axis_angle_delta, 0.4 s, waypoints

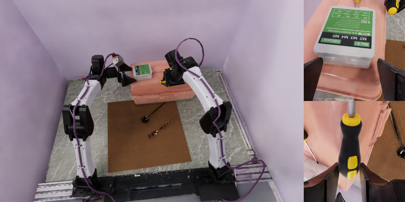R 471 -107 233, 46 3 -89, -88 -11 -46, 31. L 532 77 243, 21 -97 -14, -98 -22 -1, 85. Camera -117 5 946, 55 -3 -84, -8 -100 -2

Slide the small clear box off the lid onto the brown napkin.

right position: -6.6 -4.4 1.5; rotation: 0.29 0.71 -0.64 8.7; gripper: 0.0
left position: 1.0 0.1 -0.5; rotation: 0.17 0.36 0.92 1.6; gripper: 8.5
